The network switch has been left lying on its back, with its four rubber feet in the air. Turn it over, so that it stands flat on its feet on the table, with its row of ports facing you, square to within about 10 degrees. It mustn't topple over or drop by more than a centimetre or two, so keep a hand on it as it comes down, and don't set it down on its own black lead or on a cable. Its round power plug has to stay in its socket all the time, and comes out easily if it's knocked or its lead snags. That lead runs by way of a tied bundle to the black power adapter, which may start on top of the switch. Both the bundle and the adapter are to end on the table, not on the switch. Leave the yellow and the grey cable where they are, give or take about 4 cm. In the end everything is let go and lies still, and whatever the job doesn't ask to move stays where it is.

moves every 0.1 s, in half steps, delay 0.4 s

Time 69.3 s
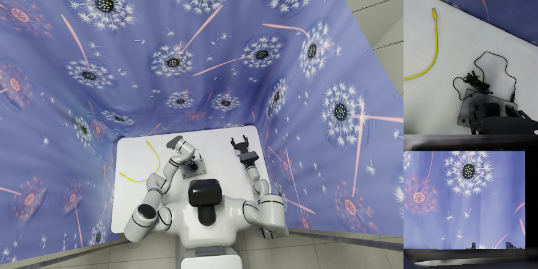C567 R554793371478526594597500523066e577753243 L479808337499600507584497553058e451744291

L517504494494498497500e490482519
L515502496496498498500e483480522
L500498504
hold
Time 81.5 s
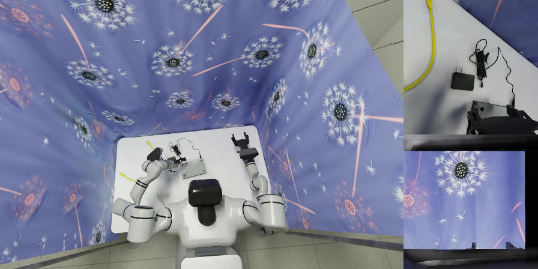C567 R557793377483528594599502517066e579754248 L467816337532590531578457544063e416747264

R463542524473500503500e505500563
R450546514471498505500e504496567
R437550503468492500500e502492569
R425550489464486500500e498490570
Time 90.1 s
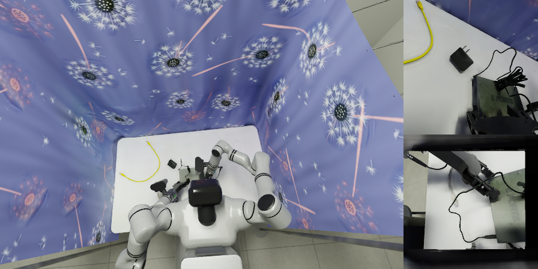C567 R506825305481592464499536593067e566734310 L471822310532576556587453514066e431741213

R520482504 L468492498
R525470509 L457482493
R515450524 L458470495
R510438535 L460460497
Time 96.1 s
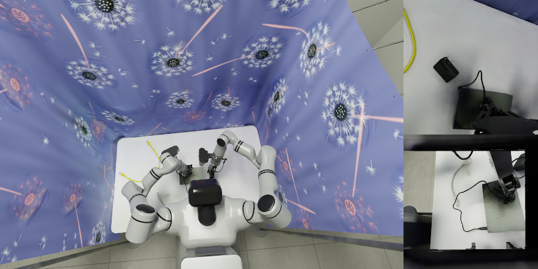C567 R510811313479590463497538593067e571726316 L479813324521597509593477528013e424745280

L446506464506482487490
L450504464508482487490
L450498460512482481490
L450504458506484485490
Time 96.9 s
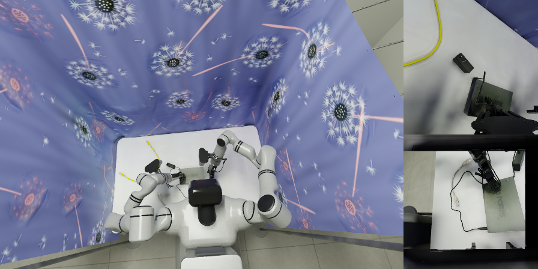C567 R510811313479590463497538593067e571726316 L467809313537589525582456537013e411744246

L467512454515480478490
L463524435511472475490e551452407
L479524437511470473490e568474429
L490524450509472473490
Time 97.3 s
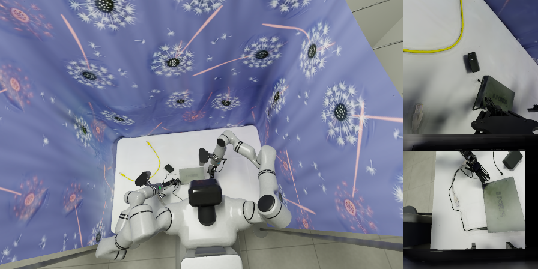C567 R510811313479590463497538593067e571726316 L460810306543583535572445542013e412737225

L494522463507476477490
L499516474508482481490
L500510484505488489490
L503512492503490492490
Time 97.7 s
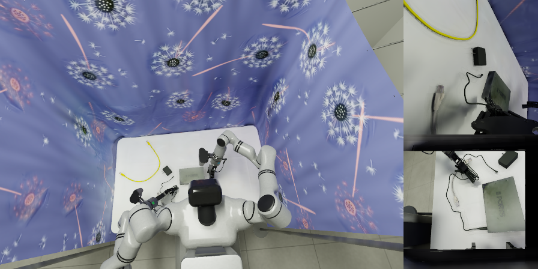C567 R510811313479590463497538593067e571726316 L455815294551569552554428543013e422729207

L505516494505494493490
L505516494503494492490
L504508502502496496490
L503506506
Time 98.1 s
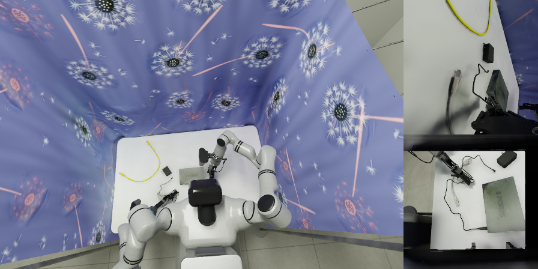C567 R510811313479590463497538593067e571726316 L454818288552561560541420544013e431731205

L501508510
L501510510
L501510510
L501510508
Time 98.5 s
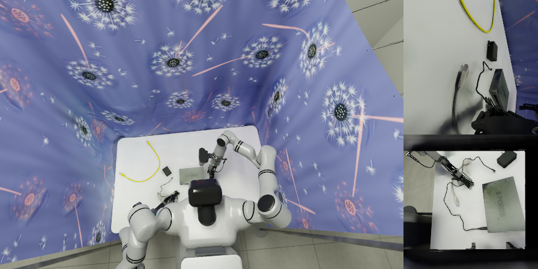C567 R510811313479590463497538593067e571726316 L456821287553558562537418544013e433734206

L501506506
L498504502
L498504500
L498504500
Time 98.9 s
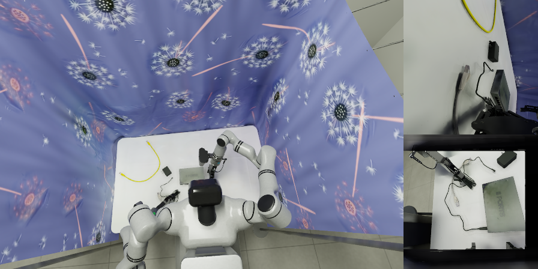C567 R510811313479590463497538593067e571726316 L456823288552558563537418544013e434735207

L498504500
L496504500
L498504500
L498504498
L496504498
L496504498500498500524
L498504498500498500524
L500498500500500500518
L500496502
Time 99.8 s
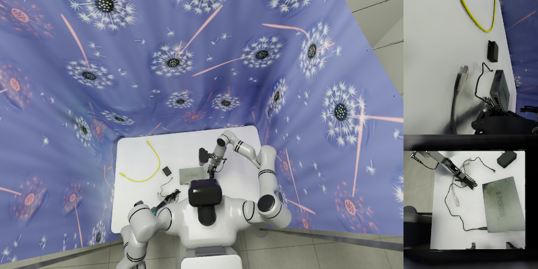C567 R510811313479590463497538593067e571726316 L457823289553557563537418544013e434736208

hold
hold
hold
L486496484500500500506
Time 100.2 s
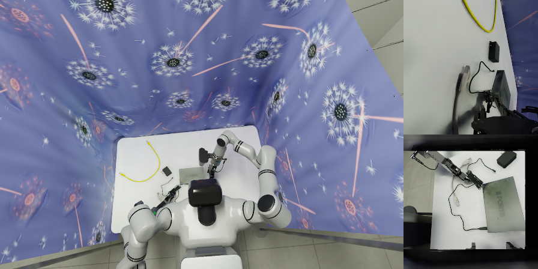C567 R510811313479590463497538593067e571726316 L456824289552557563537418544035e434736208

L473496469500500500506
L466490460498498502508
L468480460496500502505
L470458462489500509507
L472440467482500514505
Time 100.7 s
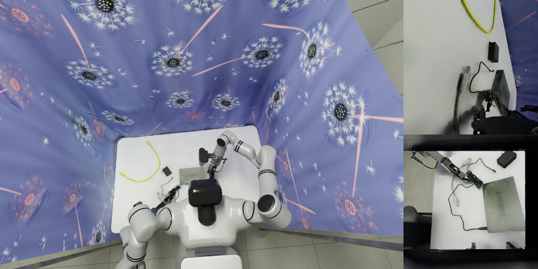C567 R510811313479590463497538593067e571726316 L454823287552557563537418543039e433735207

L482444466480502516500
L485454472482502518500
L494476483491502511500
L495498489
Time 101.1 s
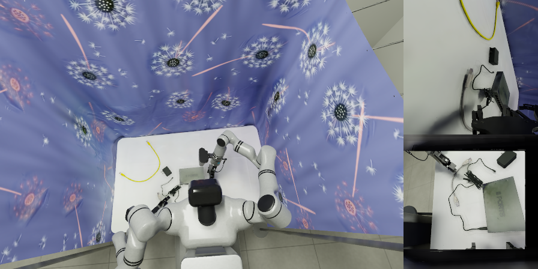C567 R510811313479590463497538593067e571726316 L448816281550562561539422548048e431727202

L498502496
hold
hold
hold
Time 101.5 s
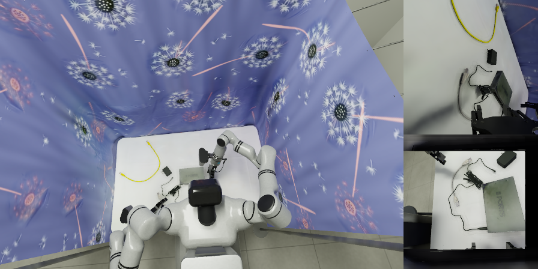C567 R510811313479590463497538593067e571726316 L446808277544572554546430555049e430715196

hold
hold
hold
hold
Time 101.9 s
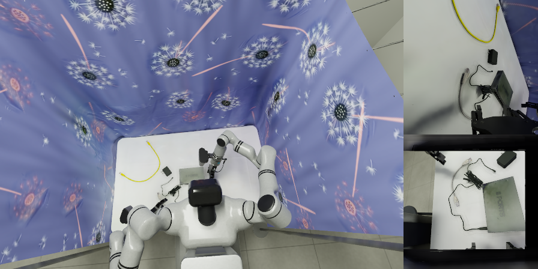C567 R510811313479590463497538593067e571726316 L446808277544572554546430555049e430715195

hold
hold
hold
hold
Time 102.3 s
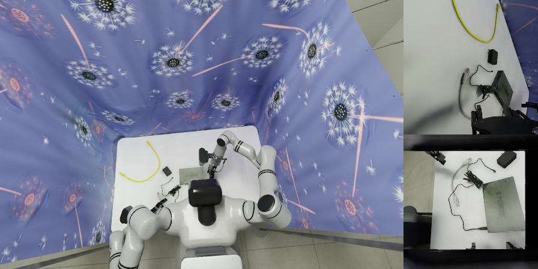C567 R510811313479590463497538593067e571726316 L446808277544572554546430555049e430715195

hold
hold
hold
hold
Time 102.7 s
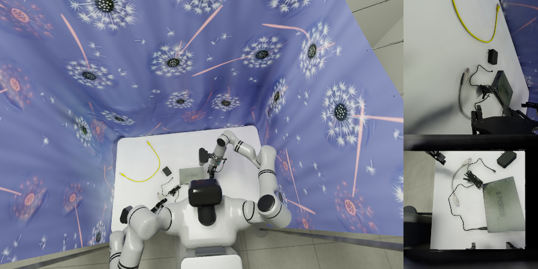C567 R510811313479590463497538593067e571726316 L446808276544572554546430555049e430715195

done
